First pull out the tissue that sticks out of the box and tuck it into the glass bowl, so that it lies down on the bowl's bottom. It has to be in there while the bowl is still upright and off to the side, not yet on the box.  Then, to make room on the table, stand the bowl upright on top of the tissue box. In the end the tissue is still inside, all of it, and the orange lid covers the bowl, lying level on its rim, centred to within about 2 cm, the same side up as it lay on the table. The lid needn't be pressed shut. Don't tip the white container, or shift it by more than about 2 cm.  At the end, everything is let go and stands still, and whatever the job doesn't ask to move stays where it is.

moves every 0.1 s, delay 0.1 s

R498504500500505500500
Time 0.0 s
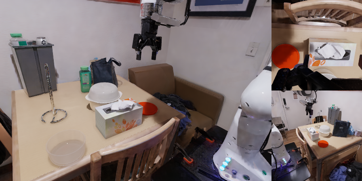C526 R512546419500599487423491437088e611471359

R495508500501509499500
R490516501501518499500
R486523501502525499500
R482531502502534498500
R480536502502540497500
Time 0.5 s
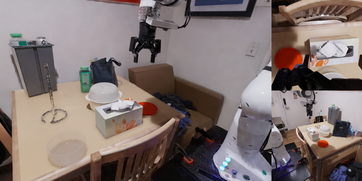C526 R509551419499599488413493451088e609471360

R479539502503544497500
R478539503503545497500
R479539504503546497500
R479539505503546497500
R480539506504546497500
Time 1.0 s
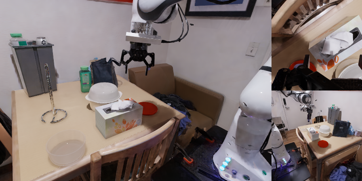C526 R501565418497600492400497504088e603471363

R480539507504546496500
R479539506504546496500
R479539506504545497500
R480535506503541497500
R482531506503536498500
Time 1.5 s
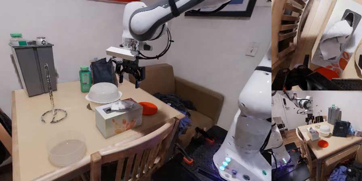C526 R494580419498600497418500557088e596472369

R486522506502528498500
R487515507502522499500
R490507506501514499500
R492502506501508500500
R494499505501504500500
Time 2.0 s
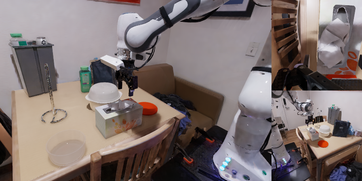C526 R490588419500600499439501579088e590474374

R495497505
R496497505
R496498504
R497499503
R498500502
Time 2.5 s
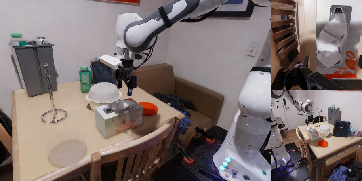C526 R489587420500600500441500580088e590474375

hold
hold
hold
hold
hold
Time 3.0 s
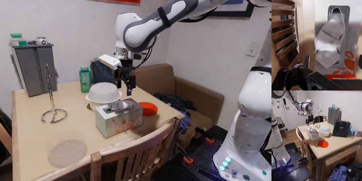C526 R489588421500600500441500581088e589474376

hold
R500510499
R499522499
R498533499
R497540499
R498541498
R499538498
R500534498
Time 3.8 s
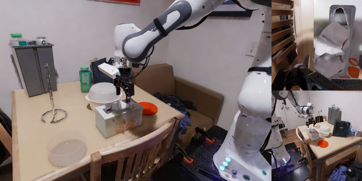C526 R488598421501600499441501581088e585476380

R501530498
R501521498
R502512498
R502505499
R502502499
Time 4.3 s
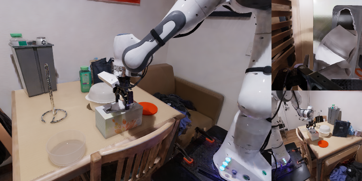C526 R487607420501600498441502581088e581478385

R502501499
R503501499
R503501499
R504501500
R503499500
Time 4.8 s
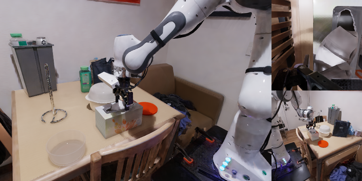C526 R487608420501600499441501581088e581478385

R503498500
R502497500
R501497500
hold
hold
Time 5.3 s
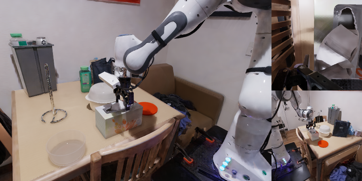C526 R488607420500600500441500581088e581478384

hold
hold
R500501500500501500460
R500501500500501500460
R500501500500501500460
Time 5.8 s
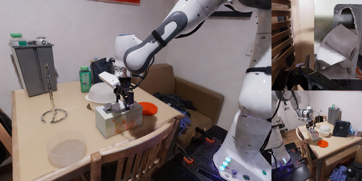C526 R488607420500600500441500581079e581478384

R499501500500500500460
R500501500500500500460
R500501499500500500460
R500501499500500500460
R500502499500500500460
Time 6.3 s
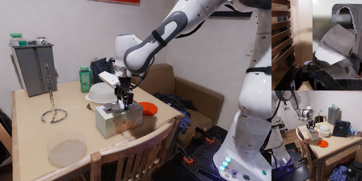C526 R488607420500600500442500581063e582478383

R500487499
R500471499
R500452499
R500437499
R496429493
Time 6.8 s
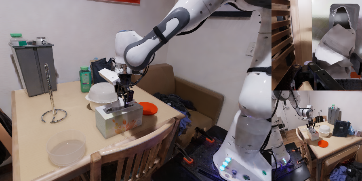C526 R488601421500600501443499582063e584477381

R493428488
R478445469497497500490
R463462452497497500490
R450481438496498499490
R443493432496499499490
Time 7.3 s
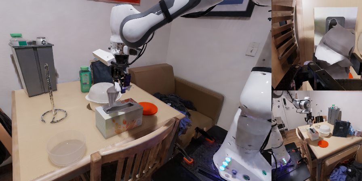C526 R482580413499600503442497581063e589474373

R439499432496500498490
R437502436497500498490
R435502438497500498490
R433502438497500498490
R433504438497501498490
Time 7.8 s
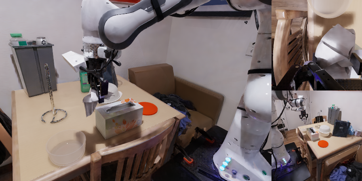C526 R462580385498600503441497581063e578478375

R433507438497501498490
R443526450497501498490
R453544462497501498490
R468553482497501497490
R478553495497501498490
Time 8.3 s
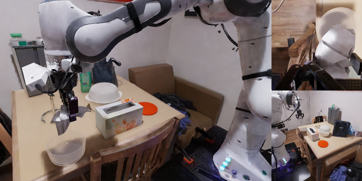C526 R445588363499600502441498580063e561488376

R483534503e478519500
R486516504e488511498
R489501502
R491493498
R492493498497500501490
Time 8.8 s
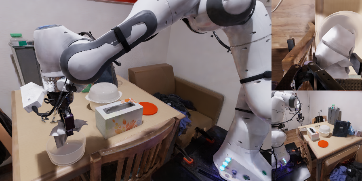C526 R442600363501600503441499581063e553494377

R494494499497500501490
R496496500
R498499500
hold
hold
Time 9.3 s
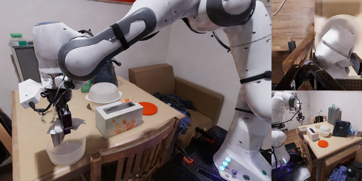C526 R440598363500600500442500582063e553494376

hold
hold
hold
R499514499
R498528499
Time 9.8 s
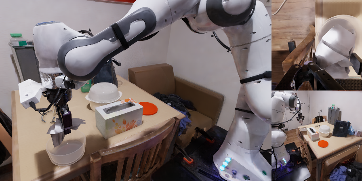C526 R440599363500600500441500581063e553494377

R497541499
R497550500
R496548504e483517494
R494543508e484517492
R491529513
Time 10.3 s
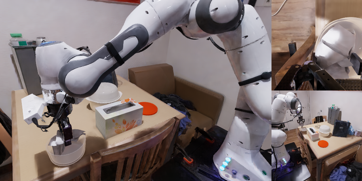C526 R439613363501600499442502581063e548499377

R487517515
R485512517
R483512518
R486518513
R490523508e488516497
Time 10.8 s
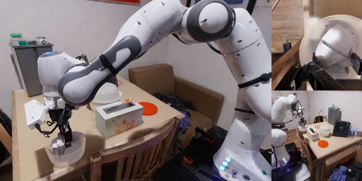C526 R435620369500600501441500581063e544504376

R494528503e488515494
R496529501
R497529499
R498528499
R498519500
